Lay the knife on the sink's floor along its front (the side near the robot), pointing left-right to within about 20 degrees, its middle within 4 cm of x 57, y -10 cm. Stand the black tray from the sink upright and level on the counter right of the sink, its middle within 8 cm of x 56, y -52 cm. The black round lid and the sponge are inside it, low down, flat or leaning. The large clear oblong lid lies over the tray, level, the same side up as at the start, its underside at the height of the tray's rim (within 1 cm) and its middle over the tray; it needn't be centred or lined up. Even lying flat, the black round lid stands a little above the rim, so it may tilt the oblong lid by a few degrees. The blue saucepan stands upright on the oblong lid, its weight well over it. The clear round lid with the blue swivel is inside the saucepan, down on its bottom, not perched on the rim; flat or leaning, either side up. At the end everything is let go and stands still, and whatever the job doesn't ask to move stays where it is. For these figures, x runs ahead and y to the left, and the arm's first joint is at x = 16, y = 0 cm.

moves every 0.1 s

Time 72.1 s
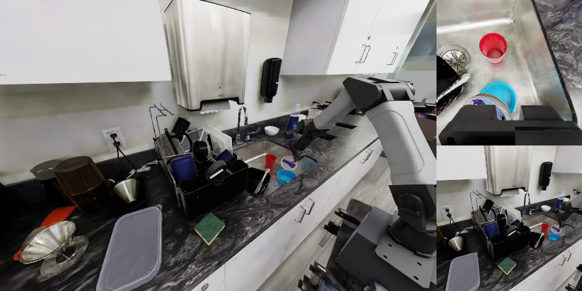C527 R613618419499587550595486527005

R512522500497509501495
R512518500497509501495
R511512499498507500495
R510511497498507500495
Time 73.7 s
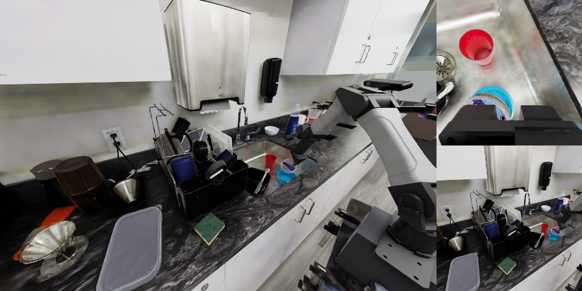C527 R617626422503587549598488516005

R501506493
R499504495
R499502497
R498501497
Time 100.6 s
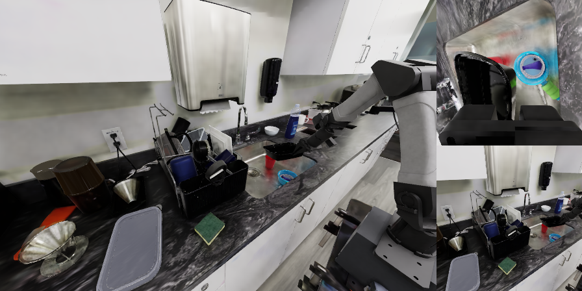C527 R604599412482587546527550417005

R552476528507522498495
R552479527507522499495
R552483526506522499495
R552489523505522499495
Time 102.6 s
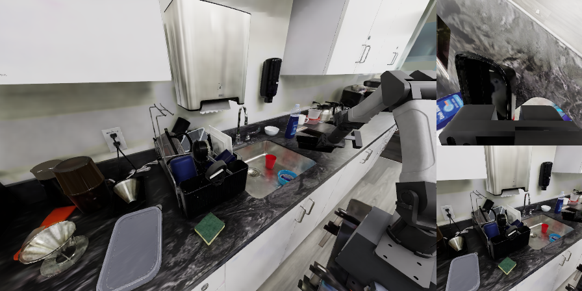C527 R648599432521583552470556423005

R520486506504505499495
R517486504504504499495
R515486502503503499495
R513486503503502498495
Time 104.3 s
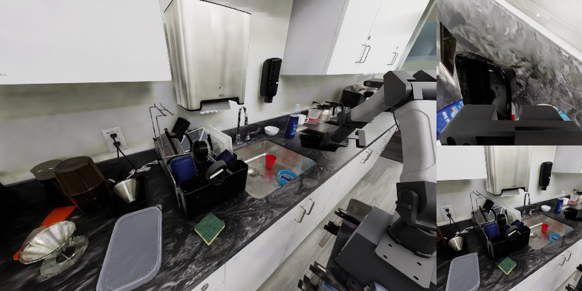C527 R653598433523582553467558425005

R499494502
R499497501
hold
hold
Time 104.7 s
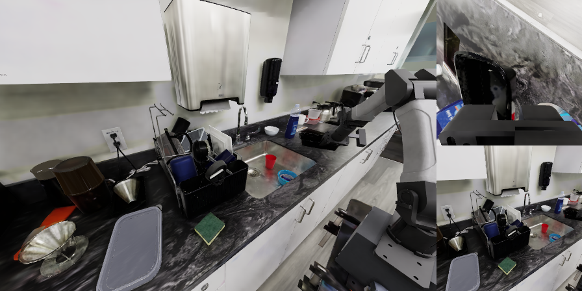C527 R653596433524581554467559426005

R499502500
R499502500
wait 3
R501504500
R502506501
R507512502499502500495
R511519503499504500495
R516530503499506500495
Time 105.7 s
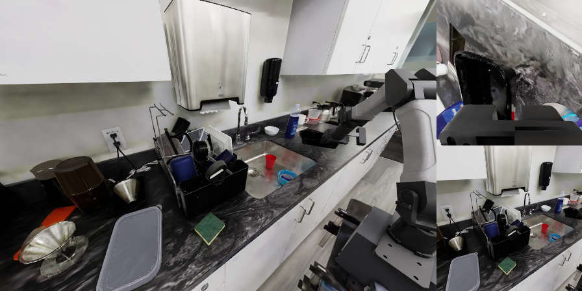C527 R654593436525578557467562429005

R518544500496507501495
R518554494493507502495
R517553491493507502495
R514545491494505501495
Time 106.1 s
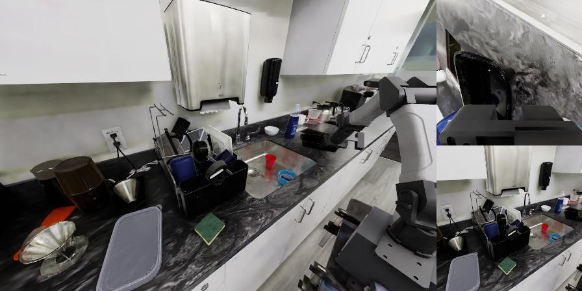C527 R658601437527579555464561430005

R511537493496504501495
R508534494496503501495
R506535492495503501495
R506537491494502501495
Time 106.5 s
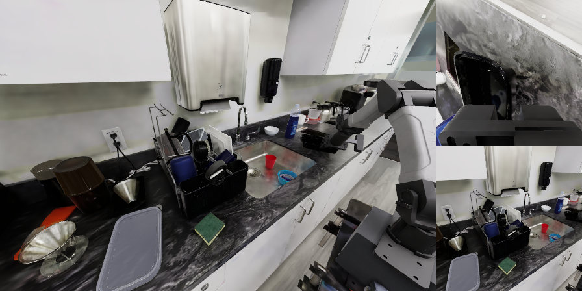C527 R659604438528578555463562431005

R506538490494502501495
R505537491495502501495
R505534490495502501495
R505532489495502501495
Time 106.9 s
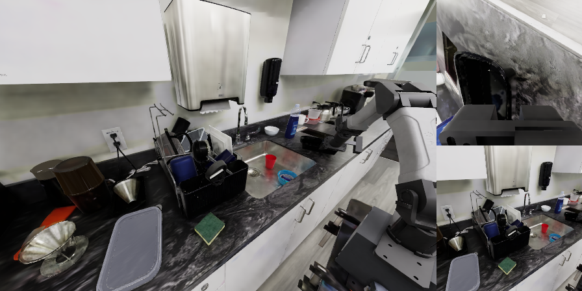C527 R659606438529578556463563431005

R505531489494502502495
R504532488494502502495
R504532488494502502495
R504531488494502502533
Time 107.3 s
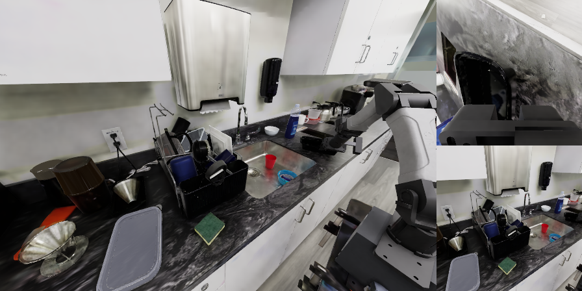C527 R659608438529579555463562431008

R503526489494502501533
R502515493496501501527
R501505497498500500506
hold
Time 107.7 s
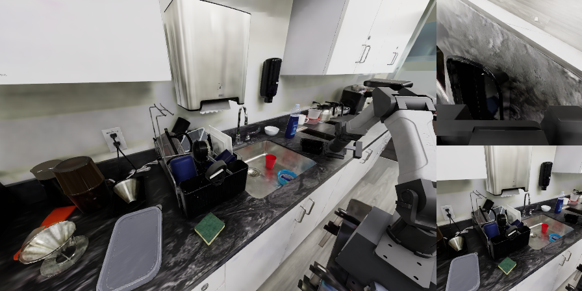C527 R660613435528581551461559429039

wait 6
R499499499
R499497498
R498492497
R496487495
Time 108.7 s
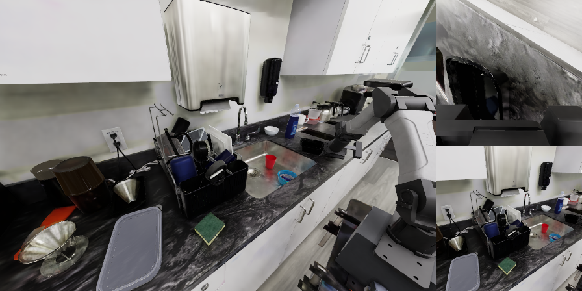C527 R660614435528582551461558428039

R494478492
R493468490
R490457487
R489446489504498497500
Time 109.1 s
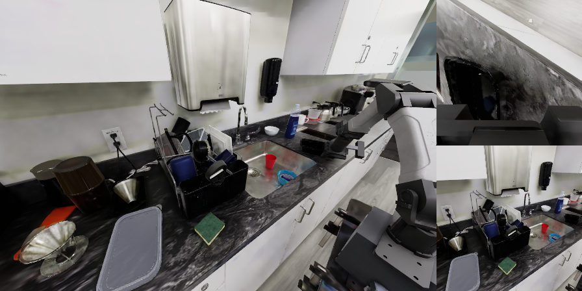C527 R658611431527583548460555427039

R486448489503495496500
R482456487502491495500
R482470488500490495500
R482480489499490496500
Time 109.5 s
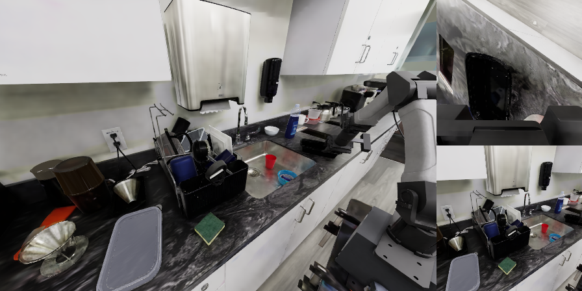C527 R657601428528582550465557426039

R483484490499491496500
R483484491500492497500
R484481494501492497500
R484479496502493497500
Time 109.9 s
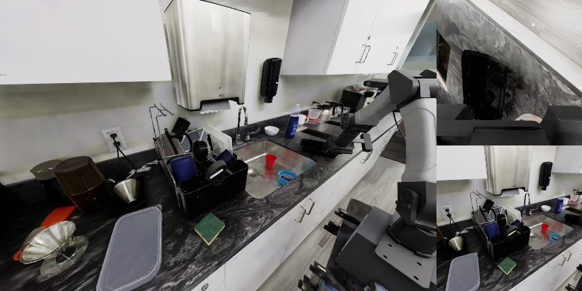C527 R656602425528583549470555422039

R485479498502494498500
R485480499503495499500
R486481500503495499500
R486482500503496499500
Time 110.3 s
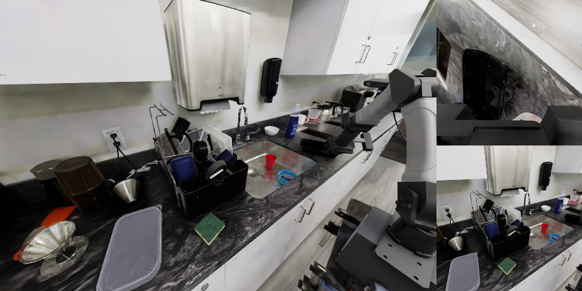C527 R656601424528583549472555422039

R486482501503496499500
R486482501503496499500
R489482503503496499500
R494487502502498500500
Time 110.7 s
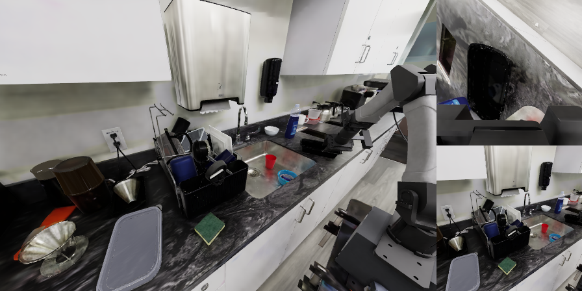C527 R653597425528581551475557422039

R498495500
R499502498
R499504498
R499504498
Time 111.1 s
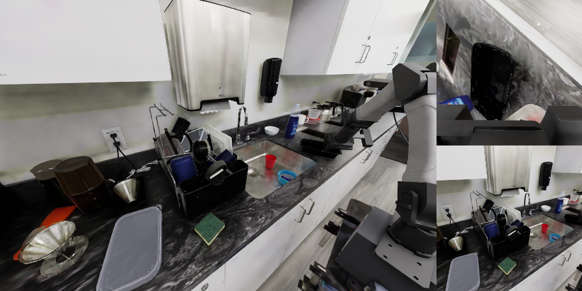C527 R653596425527581552475558422039

R499503498
R500503499
R500503499
R501502500
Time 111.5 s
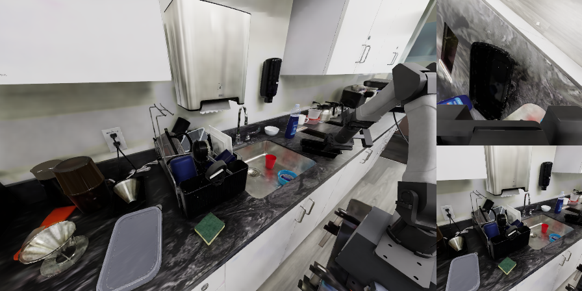C527 R652596424527581551475557422039

hold
R501502500
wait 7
R498501499500499499500
R497500497500497499500
R493498492498494497500
R488496488498490495500
R482489484497486493500
R476480482498481491500
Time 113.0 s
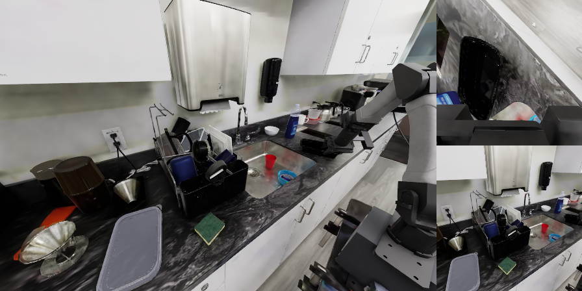C527 R649599419524584549484553417039

R471472483499477489500
R469472480499475488500
R468478477498474487500
R467484475496474487500
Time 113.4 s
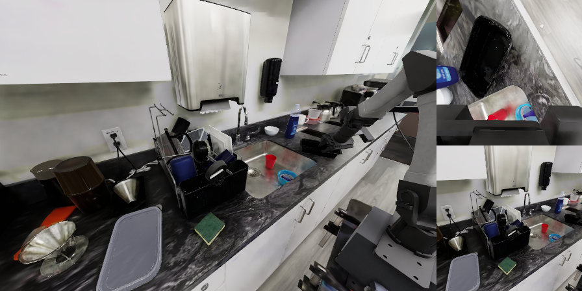C527 R639593412521583552509551415039

R467488475496474487500
R467488475497474486500
R467488475498474486495
R468489475498474486495
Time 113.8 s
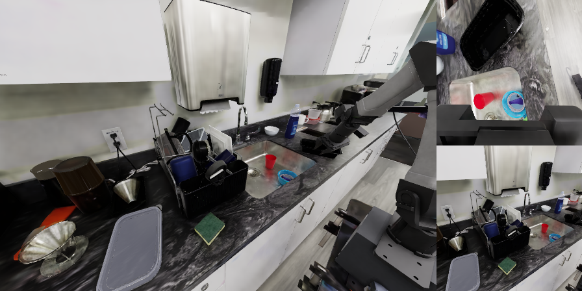C527 R628591404516584552537544418033

R469490476498474486500
R470491476498474486500
R470493475498475486500
R471494474499475485500
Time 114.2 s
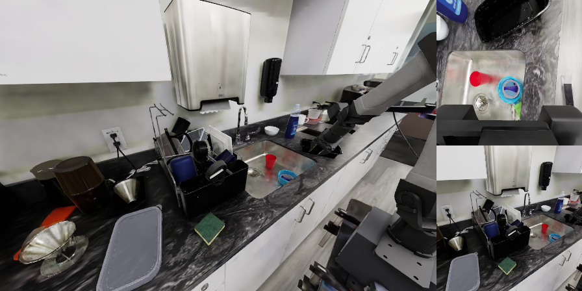C527 R616590396510584554562537431032

R471494474499475485495
R472495475499476485495
R474494476500476484494
R475495475500477484500
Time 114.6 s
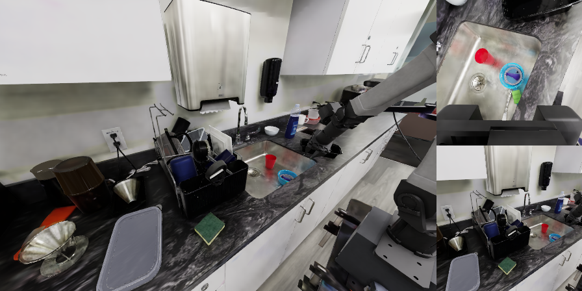C527 R605589388505584554582528450025

R475496475500477484500
R476496476501477484500
R476496476501478484500
R477497475501478484500
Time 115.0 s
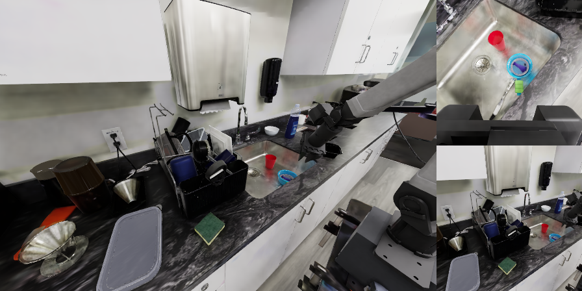C527 R594589379501584554595516474025

R477497476502478484494
R477497476502478484494
R477496476503478484500
R477496477503479485500
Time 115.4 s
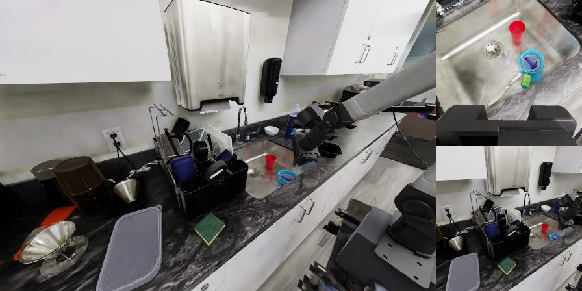C527 R583589371497584554600503501018

R478496478504479485500
R478496478504479485500
R479496478504479485494
R478496479505479485494
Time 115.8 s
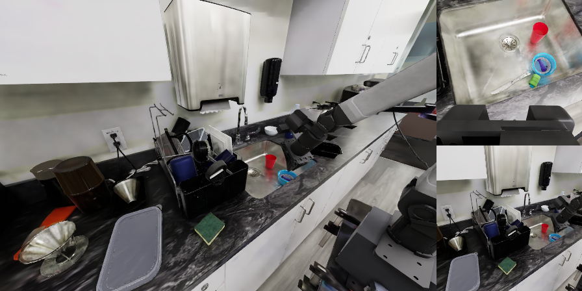C527 R572589362493584554596491527013

R478496480506479485495
R477496480506479486500
R477496480506479486500
R476496482506479486500
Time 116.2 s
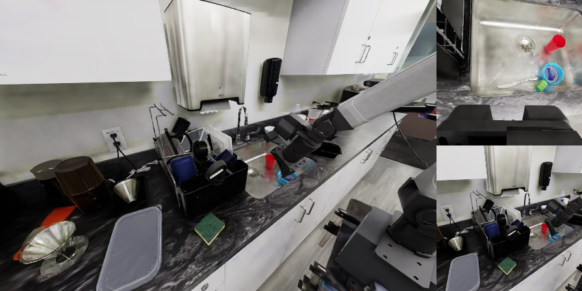C527 R563589353489584554584478550012

R474496484507479486500
R472496486507479486500
R468494488508479488500
R467493489509479488500
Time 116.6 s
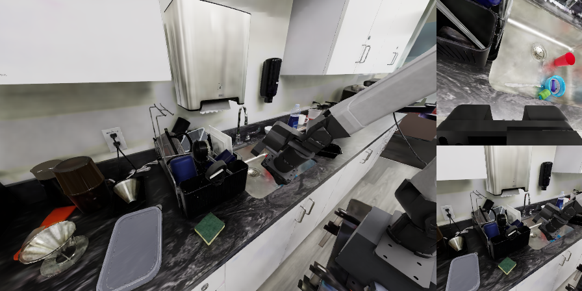C527 R554590345487583553565466569012

R466494489509479488495
R466495489509479488495
R465496489509479489500
R465496490509478489500
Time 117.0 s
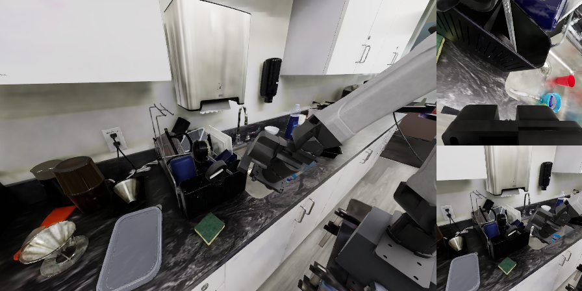C527 R543591339483582554541456580003

R465497491509478489500
R464497491509477488500
R463499492510477488496
R462500492510477489500
